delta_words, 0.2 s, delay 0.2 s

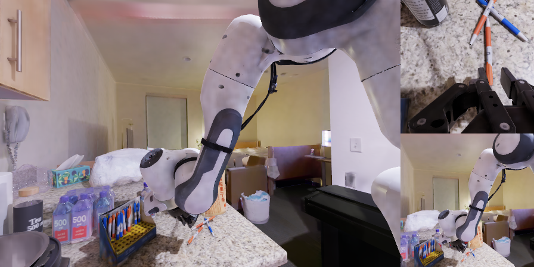R -55 336 577, 22 81 54, 88 7 -48, 24. Camera 417, 0 -1 100, 100 2 0

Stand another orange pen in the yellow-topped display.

R right 5 down 17 tipaway 3 tipright 5 close 1
